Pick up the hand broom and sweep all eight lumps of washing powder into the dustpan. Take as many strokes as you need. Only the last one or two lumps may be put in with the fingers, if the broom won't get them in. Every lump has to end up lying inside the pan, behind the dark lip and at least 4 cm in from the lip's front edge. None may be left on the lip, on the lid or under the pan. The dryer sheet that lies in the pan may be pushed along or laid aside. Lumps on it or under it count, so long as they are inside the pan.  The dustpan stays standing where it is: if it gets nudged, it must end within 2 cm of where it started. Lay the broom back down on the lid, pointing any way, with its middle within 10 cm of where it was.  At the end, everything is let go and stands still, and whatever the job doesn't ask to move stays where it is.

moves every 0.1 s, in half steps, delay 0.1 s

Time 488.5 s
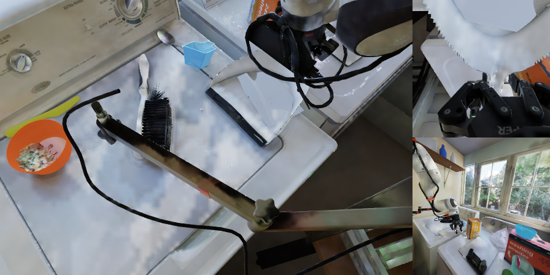C563 R559618368534589531434499575044e616485296

R445424451485500512518
R437434444478498518518
R438448446475498521515
R432466448475496521516
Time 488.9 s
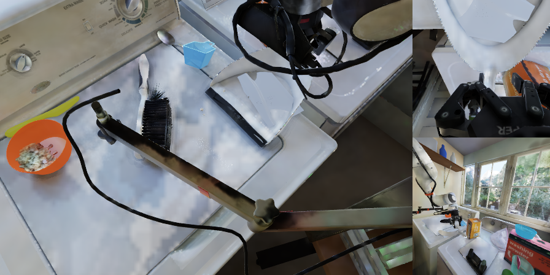C563 R550608362527592527433498574059e618483292

R424482450473492522509
R424492454475492521508
R414504459477490521506
R409516462477488521507
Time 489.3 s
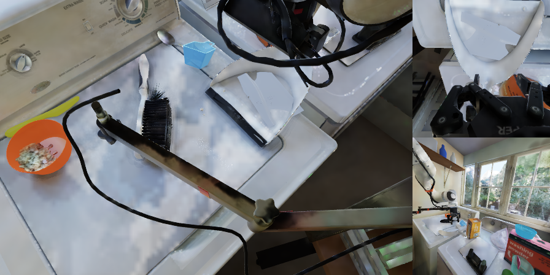C563 R541605354518597517431500572071e619483290

R406524467479488520507
R425524477481492515500
R433522483483494515506
R438518486485494512506
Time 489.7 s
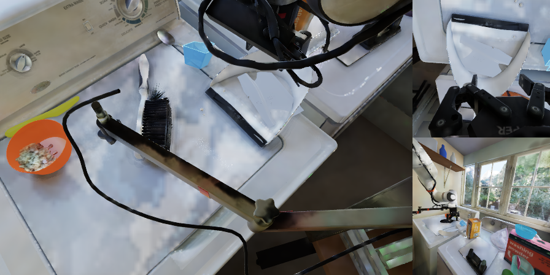C563 R530607349510599510427501568079e616484293

R442514485487494512505
R447512487487496512500
R453512488489496511500
R458510491489498511500
